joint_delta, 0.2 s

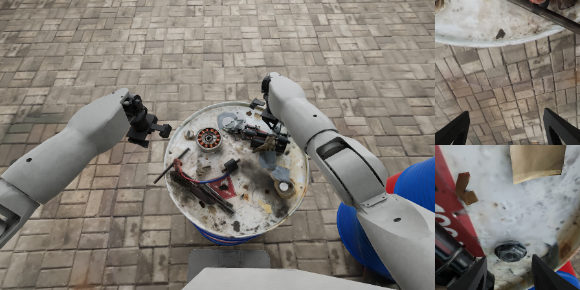R joints -44 -6 36 33 63 -50 81, 674 -177 34, -18 -21 -96, 82 -57 -3, 42. L joints 30 51 -49 -88 -31 14 78, 550 329 125, 0 0 -100, -97 23 0, 69. Torso joints -37. Base. Head 0 64. Camera 162 59 837, 45 1 -89, 1 -100 -1

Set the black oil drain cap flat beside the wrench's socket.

R501498500505500500500501 L501500499500500500499501 B500500500
